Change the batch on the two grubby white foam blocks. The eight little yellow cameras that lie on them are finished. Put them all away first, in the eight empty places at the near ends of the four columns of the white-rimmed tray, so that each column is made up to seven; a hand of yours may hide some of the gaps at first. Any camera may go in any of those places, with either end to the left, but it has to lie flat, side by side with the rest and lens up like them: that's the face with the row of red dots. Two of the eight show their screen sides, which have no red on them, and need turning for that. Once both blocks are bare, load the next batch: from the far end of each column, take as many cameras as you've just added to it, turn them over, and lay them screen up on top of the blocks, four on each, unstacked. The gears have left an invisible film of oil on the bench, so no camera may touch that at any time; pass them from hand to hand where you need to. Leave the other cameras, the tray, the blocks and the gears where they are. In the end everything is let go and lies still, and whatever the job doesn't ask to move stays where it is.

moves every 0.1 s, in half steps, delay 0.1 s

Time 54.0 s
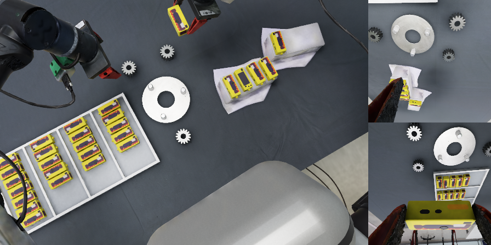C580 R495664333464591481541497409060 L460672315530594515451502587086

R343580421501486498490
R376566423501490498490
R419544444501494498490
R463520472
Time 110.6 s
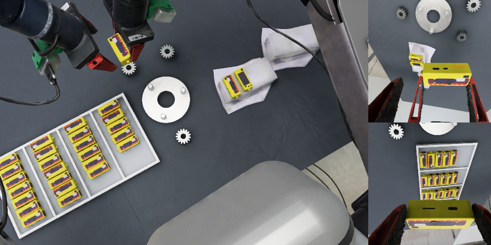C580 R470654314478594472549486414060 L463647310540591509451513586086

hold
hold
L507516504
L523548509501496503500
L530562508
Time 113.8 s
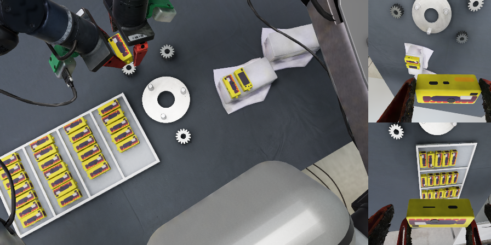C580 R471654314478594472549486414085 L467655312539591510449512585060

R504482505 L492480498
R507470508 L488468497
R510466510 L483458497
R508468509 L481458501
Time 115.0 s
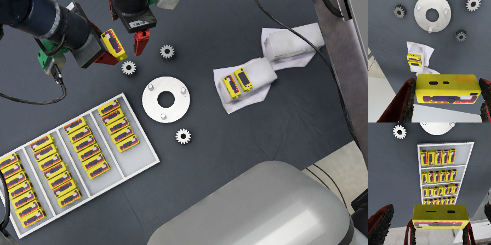C580 R472646316478594473549486414085 L465648311539591510449513585060

L497496501
hold
hold
hold
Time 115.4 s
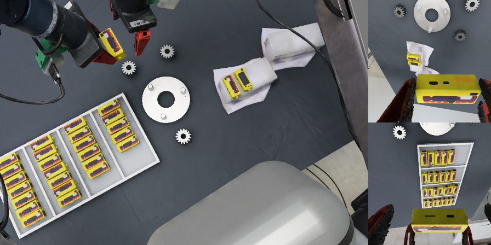C580 R472646316478594473549486414085 L465648311539591510449512585060

hold
R506510506
R529538521503502499500
R562578540504504500500
R598620554504508500500
R632648555505510499500
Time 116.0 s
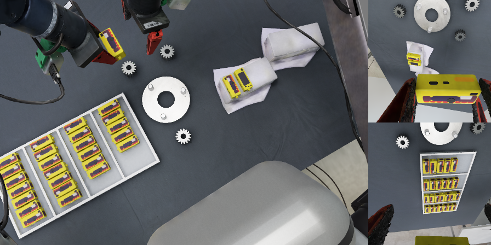C580 R479654320478594475549489414085 L464648311539591510449512585060

R658658543508508498500
R674658522507508500500
R681646498507506500500
R680628477507506500500
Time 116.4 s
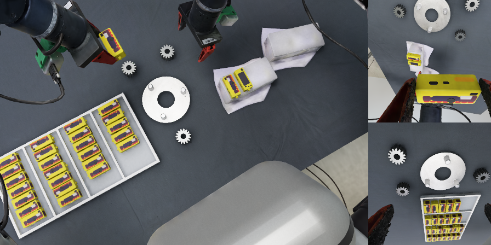C580 R508683327477596482547495412085 L464648311539591510449512585060

R665602459504504500500
R638574453504502500500
R606548457
R565526471
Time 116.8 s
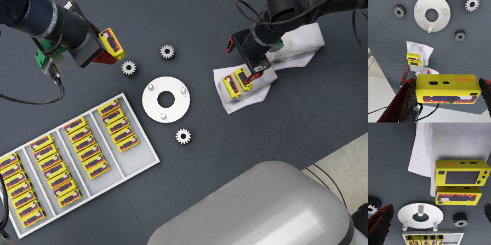C580 R537701319477596487546499411085 L464648311539591510449512585060

R527512485
R505504496
R497502498
R497502498
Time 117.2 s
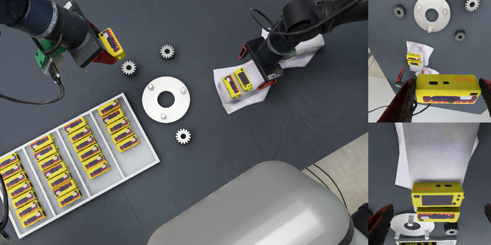C580 R543703317477597487546499411085 L464648311539591510449512585060

R495502497
hold
hold
hold
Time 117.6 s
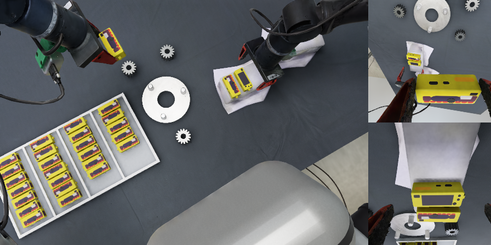C580 R542704317477596487545499411085 L464648311539591510449512585060

L497504498500502500490
L492518491501508503490
L485540482501518505490
L474562469500526507490
L468586459500534507490
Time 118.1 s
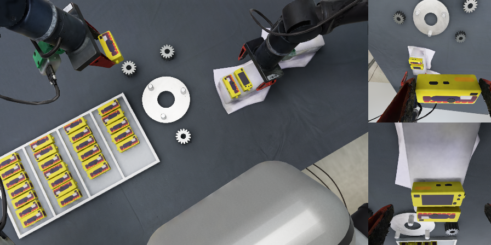C580 R542704317477596487545499411085 L463650309537592509457509590060

L464600447500540507490
L461612436499546509490
L460620426499552509490
L460624417499556506490
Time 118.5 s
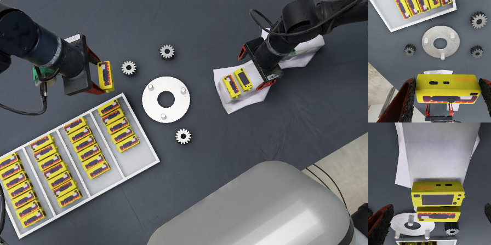C580 R542704317477596487545499411085 L457667300532595500487504599060

L462624409498558503490
L464624403499558502490
L469620399497560501490
L472614393497560501490
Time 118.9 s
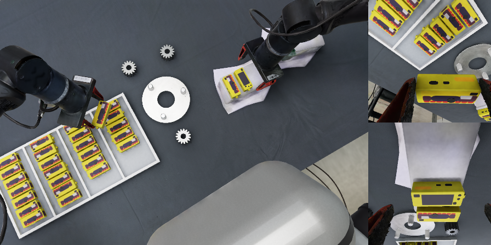C580 R542704317477596487545499411085 L450689284525596489531503595060

L478606395497558498490
L482596395498556496490
L485586401497550494490
L490574409497546494490
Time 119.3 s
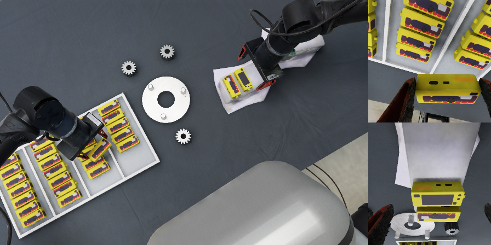C580 R542704317477596487545499411085 L446707266519596480567502574060

L491562419498540496490
L496550431498532496490
L498536448498524496490
L499524465498514499490
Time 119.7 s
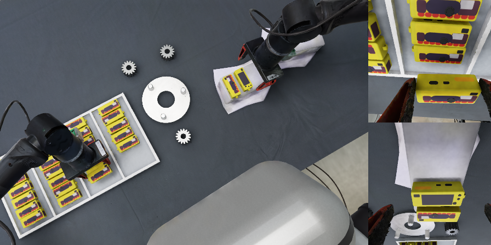C580 R542704317477596487545499411085 L445717253516595474585500553060

L499512481
L501506491
L500504496
L500504496
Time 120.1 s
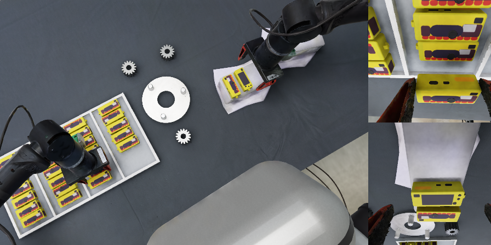C580 R542704317477596487545499411085 L444718250515595473587500550060

L500504496
L500504496
L500504496
L499504497
L501502498
hold
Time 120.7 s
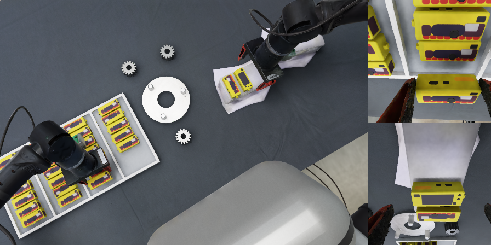C580 R542704317477596487545499411085 L444719250515595473587500549060

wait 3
R499508502 L502508501
R498516503502498501500 L505514503
R499520502 L505518503
R501520503 L504520505
R502520504 L503520506
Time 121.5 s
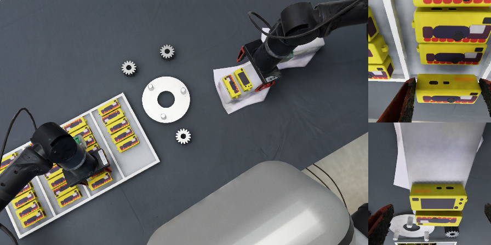C580 R542706316476596487546500411085 L444721249514595473587501549060

R502522504 L505522507
R502522504 L505522507
R501522503 L506522506
R501514503500500500487 L504514505
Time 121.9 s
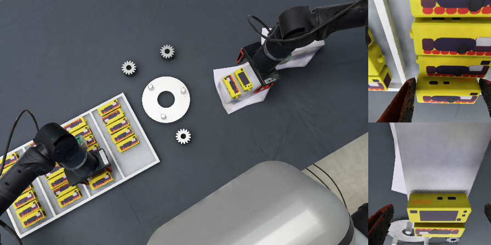C580 R542709316476596487546500411085 L444724250514595473587501549060

R501506503500500500487 L506506506
R501502505500500500492 L506502506
R501502505 L505500507
R502502504 L503500506
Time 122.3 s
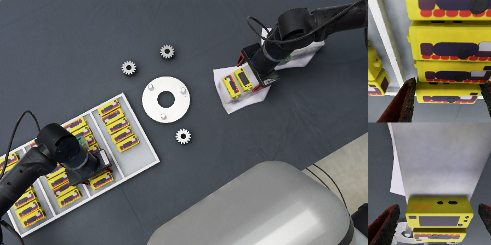C580 R542711316476596487546500411073 L444726250514595473587501549060

L503500506
R501504503 L504504505
R499506502 L503506502
R500504500500500500473 L502504501501500498514
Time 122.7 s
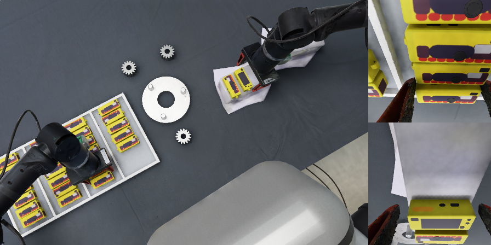C580 R542712317476596487546500411073 L444726250514595473587501549060

R500502500500500500473 L500502500499500497514
R500500500501500498484 L498502499498498499510
R500500500501500498488
R500500500500498500487
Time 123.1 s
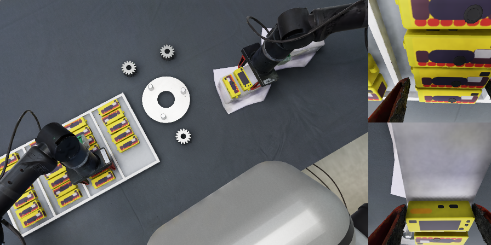C580 R542712317476596487546499411060 L444727251515595473587500549072

R500500500500498500487
hold
R500488500 L501492498
R500476500 L500484500
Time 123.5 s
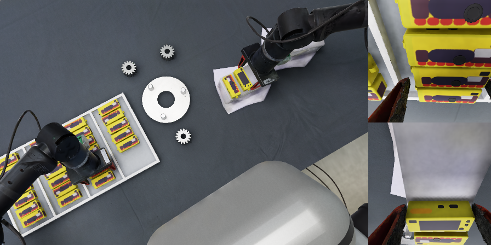C580 R542712317476596487546500411060 L444727250515595473587500549072

R502462501 L499472502
R499450502 L497464501
R490454497500496512490 L501458510505496491500
R483462493498492520490 L504460514507490483500
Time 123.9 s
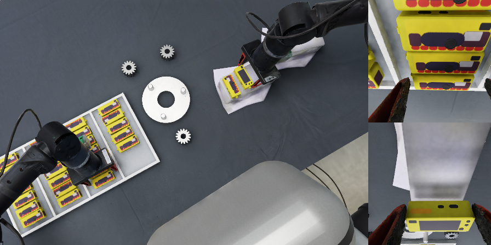C580 R541706317476596487548500412060 L447723250518594472587499550072

R473464482496488528490 L511454520508486474515
R462462478496488535490 L517446523509484468515
R458460473495486536490 L518442529512482468509
R461462475496486535490 L515442527511480469500
